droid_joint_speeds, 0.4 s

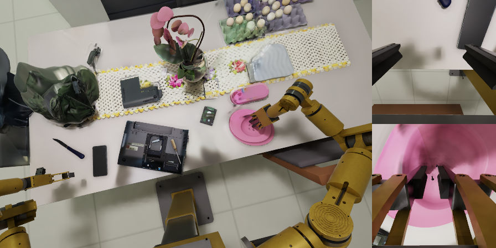R joints -44 22 48 -96 75 99 111, 413 -499 30, 0 0 -100, -97 -26 0, 17. L joints 33 49 -64 -115 -78 135 -70, 350 484 133, 2 -2 -100, 2 -100 2, 91. Camera 300 -98 1052, 18 -4 -98, -22 -98 0

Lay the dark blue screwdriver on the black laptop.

[0.19, -0.21, 0.09, 0.00, 0.20, 0.22, -0.15, 0.77, 0.00, 0.00, 0.00, 0.00, 0.00, 0.00, 0.00, 0.00]
